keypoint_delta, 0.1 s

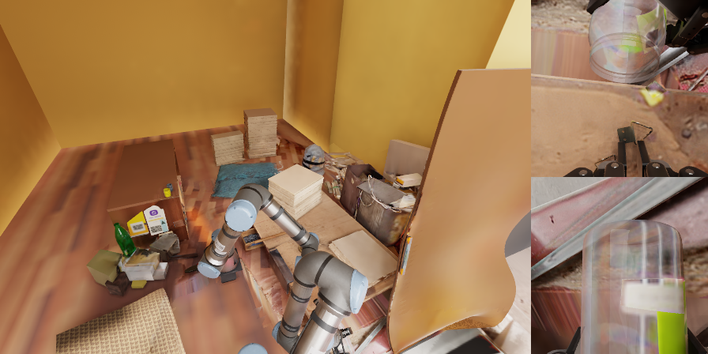R 351 1264 587, 44 80 42, -86 50 -4, 77. L 285 1195 686, 1 100 0, -86 1 -51, 13. Camera 1210, 0 54 84, 100 0 0

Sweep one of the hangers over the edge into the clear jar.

R500500500465520498535480502 L522502459504500504496500499
